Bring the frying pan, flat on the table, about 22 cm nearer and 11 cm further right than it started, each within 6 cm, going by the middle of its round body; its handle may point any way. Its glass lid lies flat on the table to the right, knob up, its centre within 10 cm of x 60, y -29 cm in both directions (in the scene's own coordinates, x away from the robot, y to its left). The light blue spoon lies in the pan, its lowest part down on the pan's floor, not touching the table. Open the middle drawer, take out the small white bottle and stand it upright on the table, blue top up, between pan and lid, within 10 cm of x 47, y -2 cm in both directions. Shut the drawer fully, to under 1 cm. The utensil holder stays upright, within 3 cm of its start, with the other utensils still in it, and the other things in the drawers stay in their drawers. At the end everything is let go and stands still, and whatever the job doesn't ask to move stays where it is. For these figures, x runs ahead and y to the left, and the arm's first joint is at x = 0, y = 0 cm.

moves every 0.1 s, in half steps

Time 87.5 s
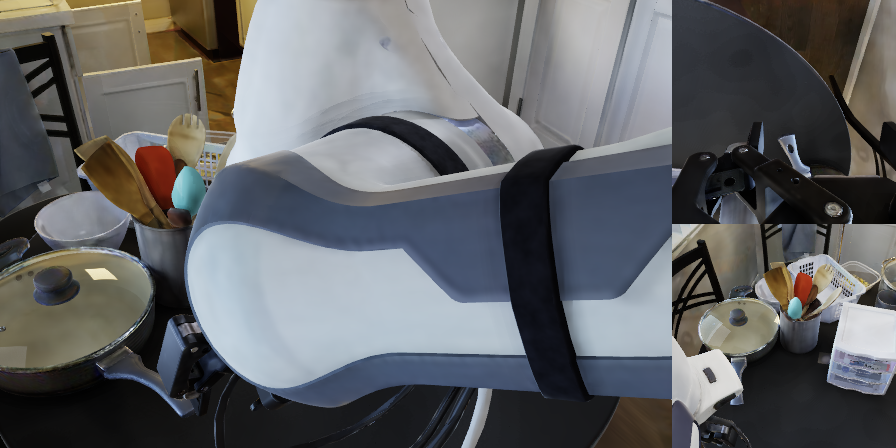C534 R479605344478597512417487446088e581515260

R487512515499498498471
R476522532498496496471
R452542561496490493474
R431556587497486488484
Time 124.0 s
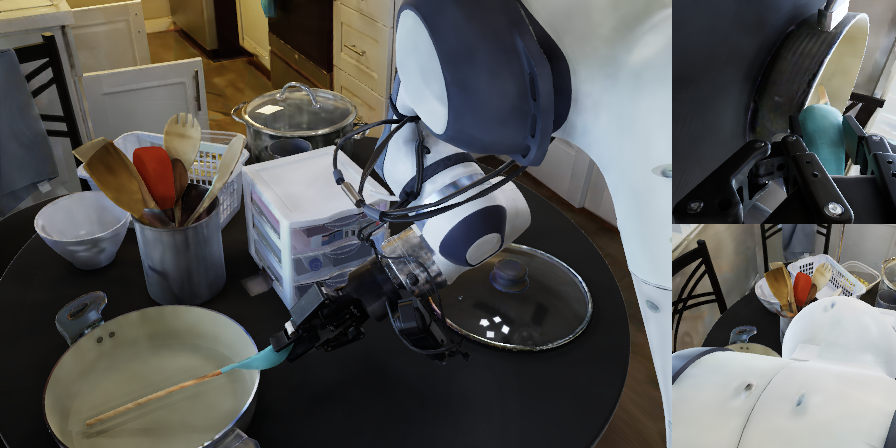C534 R479652402416548475462415463036e532527343

hold
hold
hold
hold
R501500502500500500523
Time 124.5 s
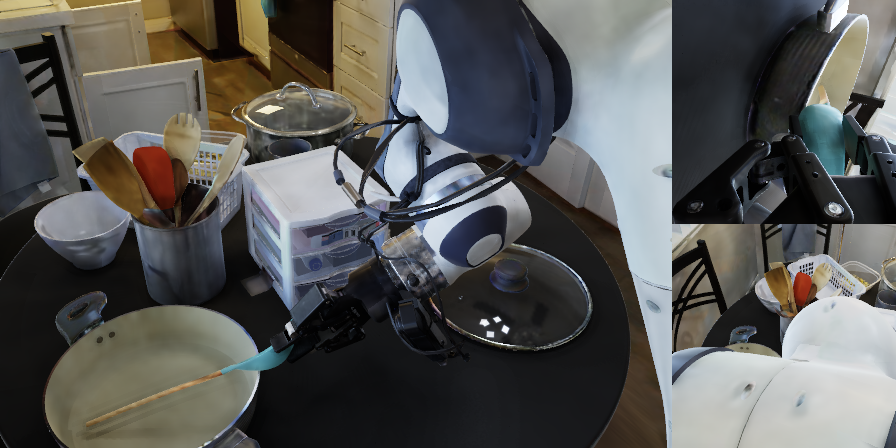C534 R479652402416548475462415463036e532527343

R501500502500500500523
R501500502500500500523
R501500502500500500517
R521488507500500500507
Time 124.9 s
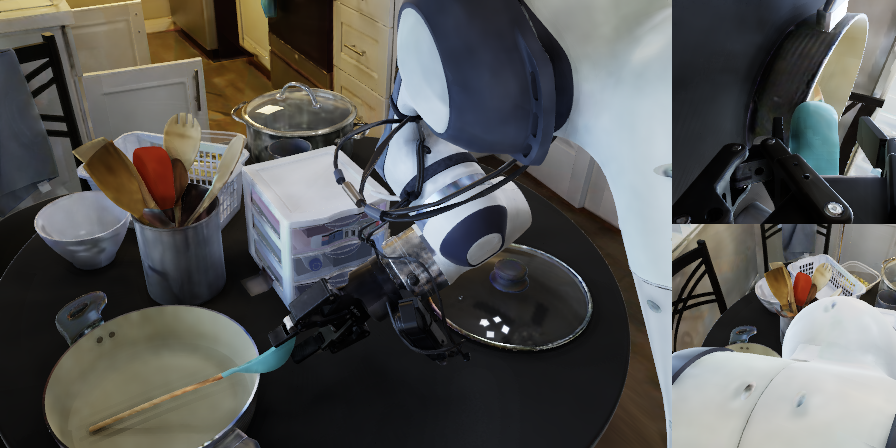C534 R480652402416548475462415463060e533527342

R542478513
R568464525498506501474
R584452535495512504474
R579458544490528507474
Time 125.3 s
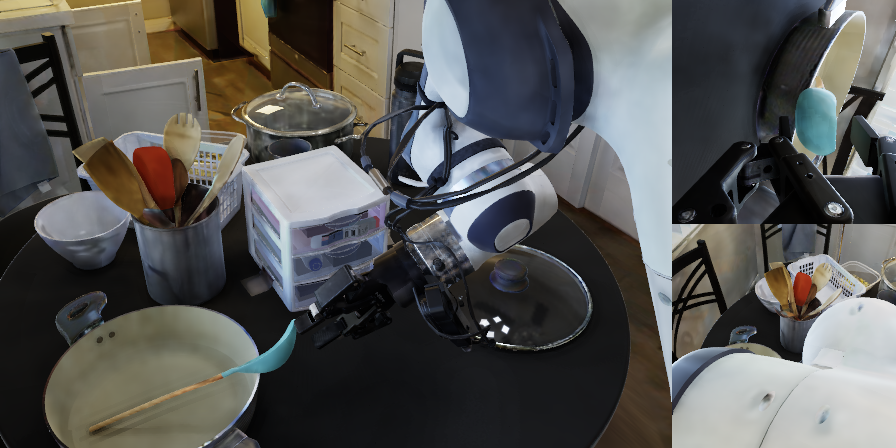C534 R489648406415549478461415464046e537525343

R568470549484540512483
R552486552479554517493
R540494558478562520500
R535502563477568520500
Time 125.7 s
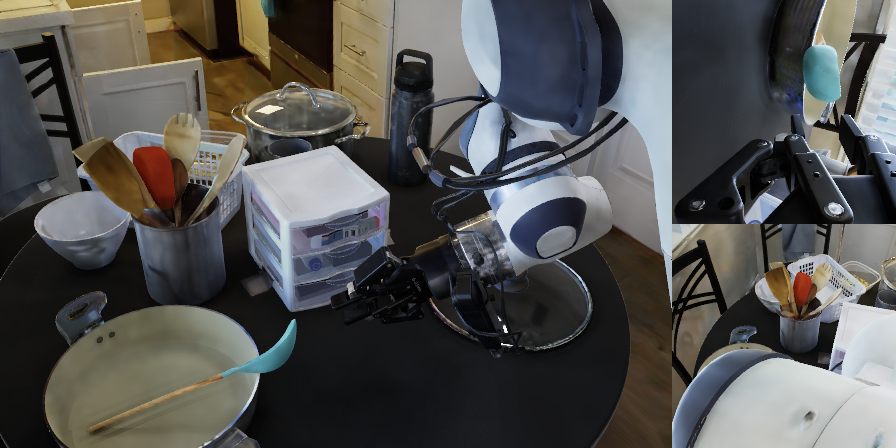C534 R499645414409541496460410483033e542524343

R535504567477570520500
R533508573481572520500
R532514578485574519500
R523520580494574519500
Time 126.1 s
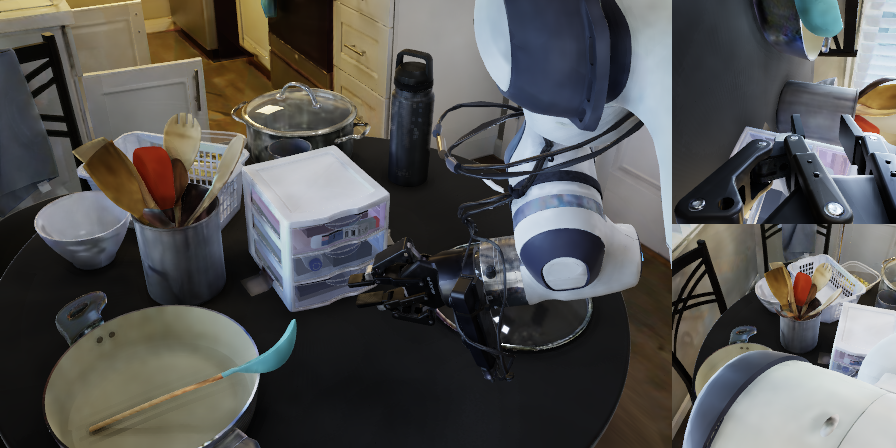C534 R504645425409532526468405504033e544524344

R517524581498574519500
R511530581505574520500
R510536580511572517500
R511542573512564514500
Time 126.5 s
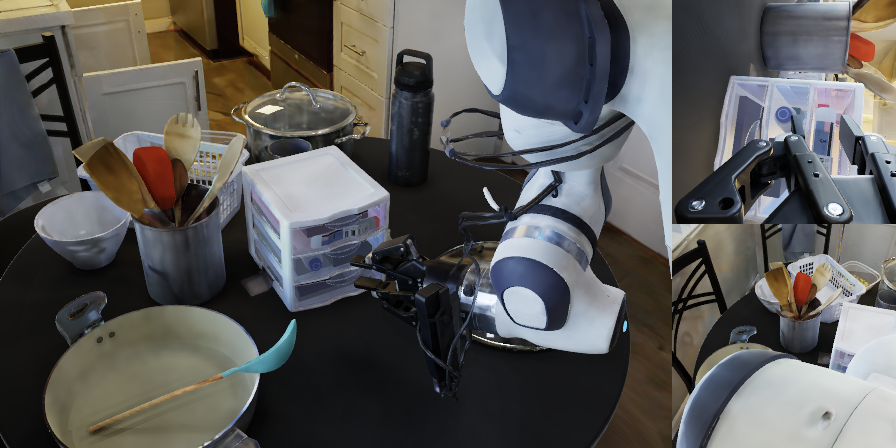C534 R504646436421520558484402512033e542525345

R514546565510556511500
R515540553510544506500
R515532544509534505500
R514524533507522501500
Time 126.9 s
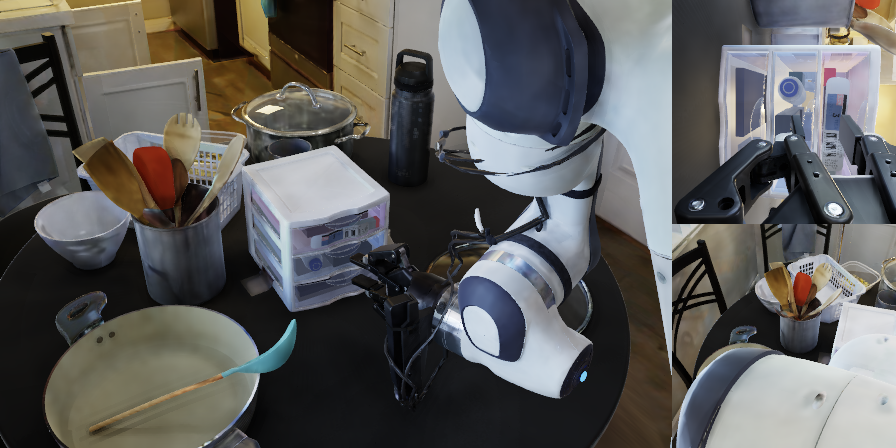C534 R505649442434515574492401513033e539528347

R513520527506514499500
R511518522505508497500
R510518520505506497500
R509518518505506497500
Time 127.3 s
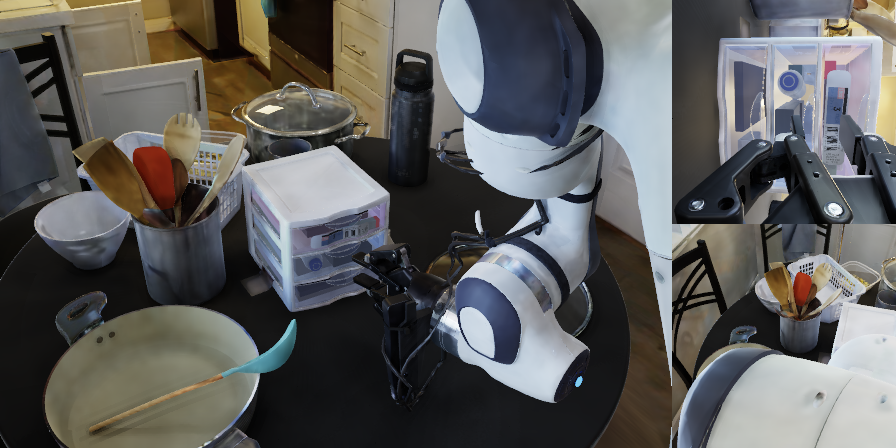C534 R506649443436515575493401513033e539529348

R506518517505506497500
R504518513505504497500
R501516511
R501510506
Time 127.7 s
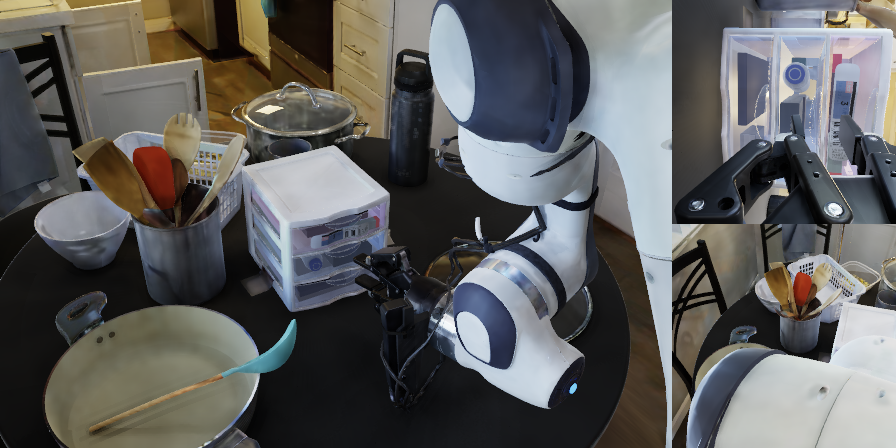C534 R506651444438514577492401511033e538531349

R500504504
hold
R500494500
R501494497
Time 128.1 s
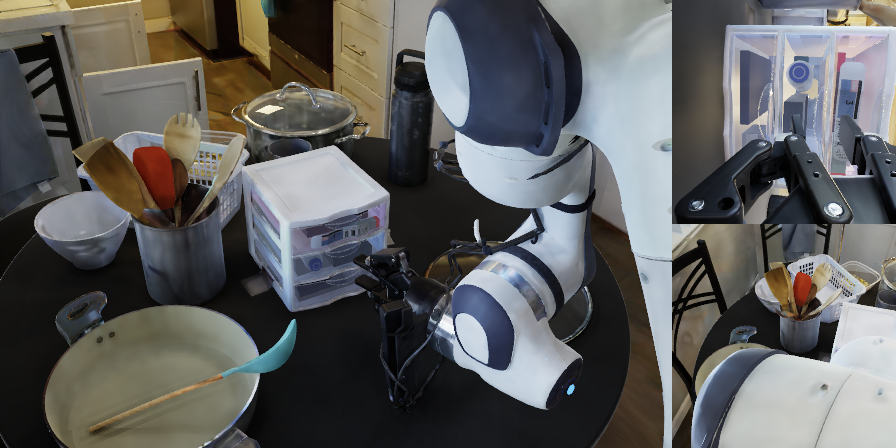C534 R506652445438513577492401510033e538532350

R501496497
R501496497
R501496497
R501496497
R501496497
R501496497
R500496496
R500496496
R500496496
R500496496
R500496496
R500496496
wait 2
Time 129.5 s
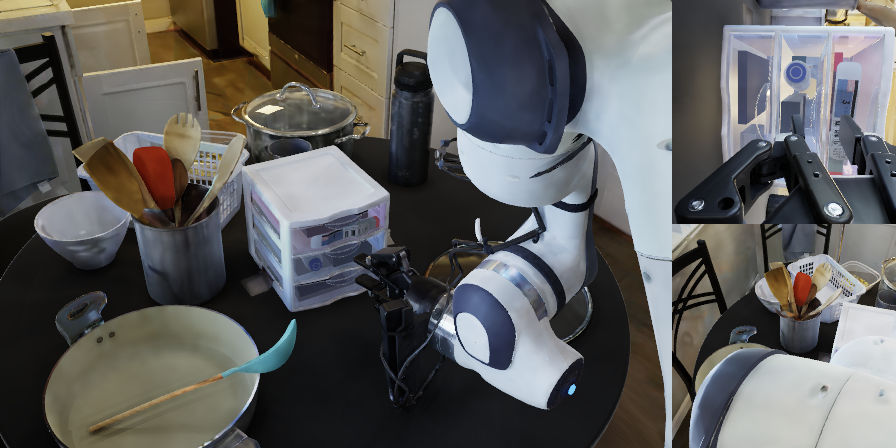C534 R506651445438513577492401510033e538531350

hold
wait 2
R491502518
R485502529
R483502533
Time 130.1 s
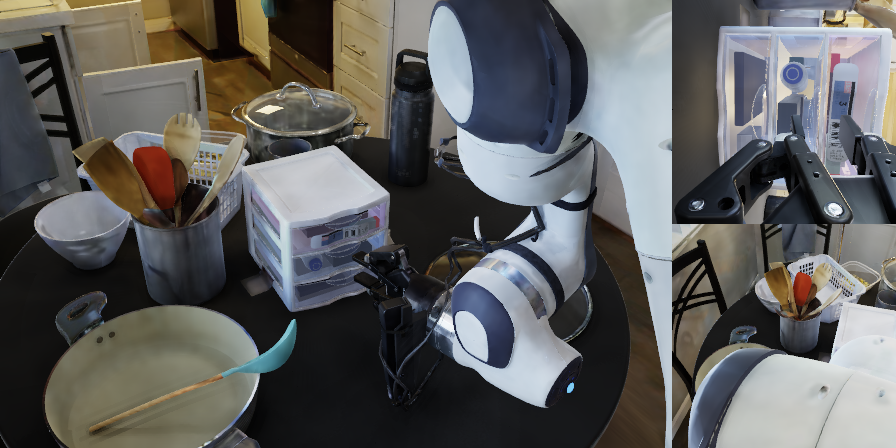C534 R505650446437512577492401510033e538531350

R483506537
R484512539
R485514538e506516517
R488518535e510516520
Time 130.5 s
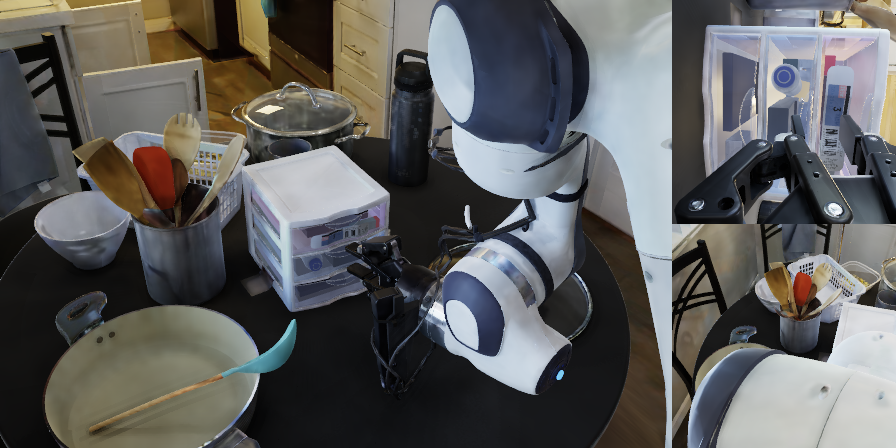C534 R503649449437512577492401509033e538531350

R492520533
R493522532
R493522532
R489524532
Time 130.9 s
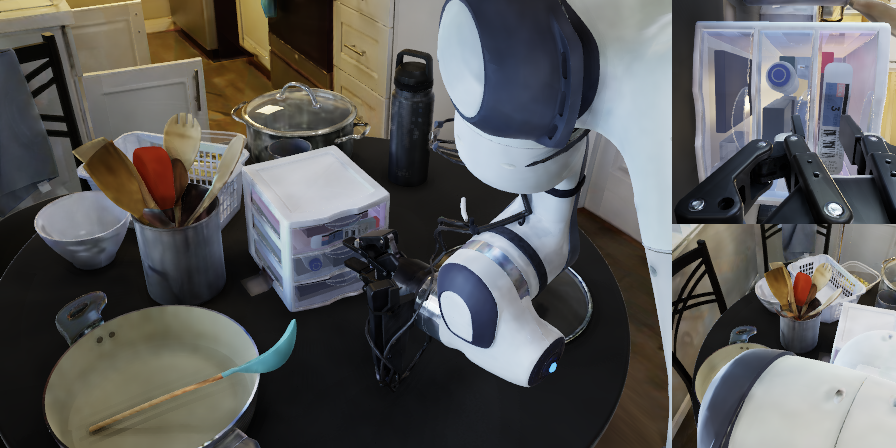C534 R502648451437512577493401509033e540531351

R491526527
R494528523e505520520
R496528520e505520520
R499528516
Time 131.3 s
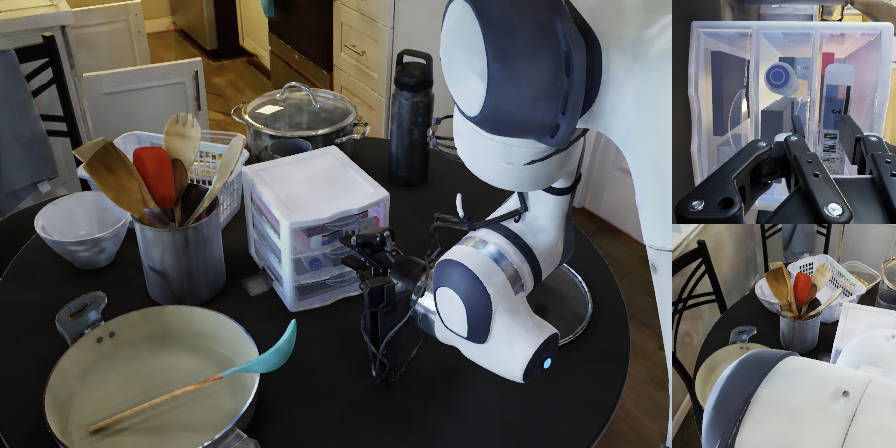C534 R501648453438512577493401509033e540532351

R501526515
R498526514
R497524512
R495518509499498498466
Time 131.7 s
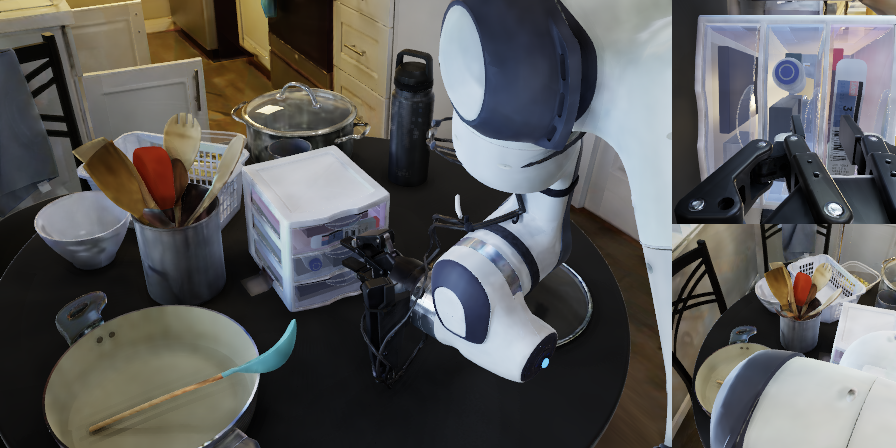C534 R501650454438513577492401510032e540533353

R498510505499498498466
R498504501499498498469
R499498498500500500479
R500498496499500498489
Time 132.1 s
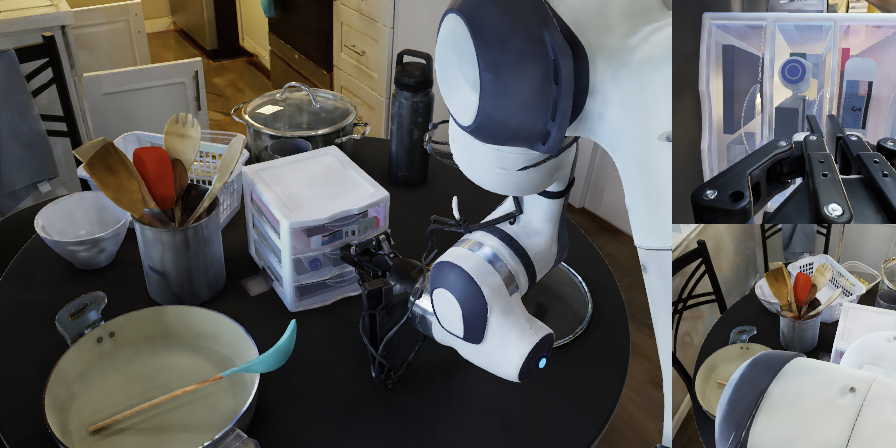C534 R501651455438513577492401510011e540534353

R500498496499500498489
R500498496499500498489
R500498496
R500498496
R500498496
R500498496
R500498496
R511498477
R519498457
R534498432
R545498406
R556498388
R561498379e541456469
